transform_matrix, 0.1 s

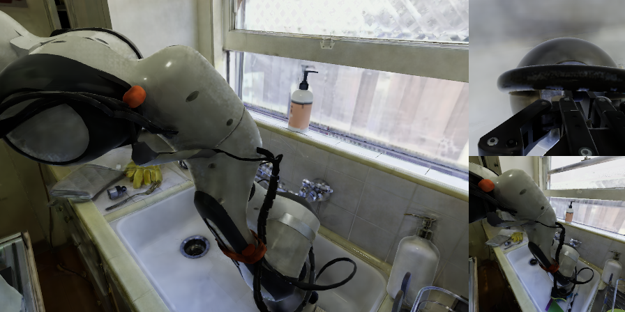R 618 -251 -8, 50 -4 -86, -12 -99 -2, 15. Camera 174 -527 575, 59 67 -46, 76 -65 2
matrix: 0.856 -0.117 0.503 0.618 -0.111 -0.993 -0.042 -0.251 0.504 -0.020 -0.863 -0.008; gripper: 0.015

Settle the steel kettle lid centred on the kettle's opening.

matrix: 0.844 -0.123 0.522 0.616 -0.118 -0.992 -0.042 -0.250 0.523 -0.026 -0.852 -0.007; gripper: 0.000
